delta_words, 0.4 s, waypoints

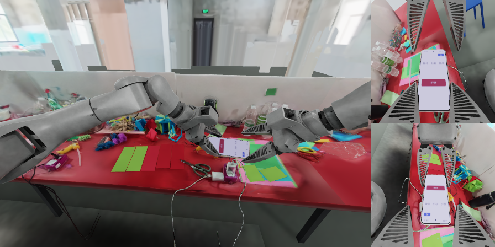R 219 348 438, -51 71 48, 18 -46 87, 104. L 127 371 479, 65 73 23, -20 45 -87, 76. Base. Camera 612, 0 49 87, 100 1 0

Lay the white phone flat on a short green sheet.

R left 4 up 4 away 8 cw 1 tipleft 1 open 1 L up 1 away 1 tipaway 0 close 41
